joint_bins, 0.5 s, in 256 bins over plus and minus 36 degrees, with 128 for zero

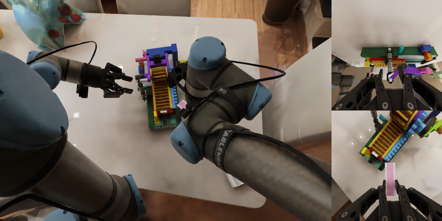R joints -37 -97 -115 -54 89 -3, 413 20 124, 8 7 -99, 82 -57 2, 31. L joints -51 -99 -120 -82 41 -51, 491 267 133, 21 -79 -58, 97 26 0, 51. Camera 84 12 758, 45 15 -88, 16 -98 -8

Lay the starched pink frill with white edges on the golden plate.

137 102 159 127 119 211 0 128 128 128 128 128 128 151
